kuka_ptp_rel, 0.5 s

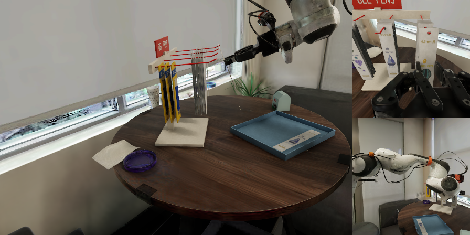R joints -8 17 -12 -98 87 131 75, 779 -106 223, 78 52 -35, 55 -83 -1, 32. Camera 302 626 386, 67 -63 -39, -71 -70 -9

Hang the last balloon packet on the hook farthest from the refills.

PTP_REL {A1 0.10, A2 0.73, A3 0.16, A4 0.52, A5 0.97, A6 0.04, A7 -0.64}
GRIP(0.0)
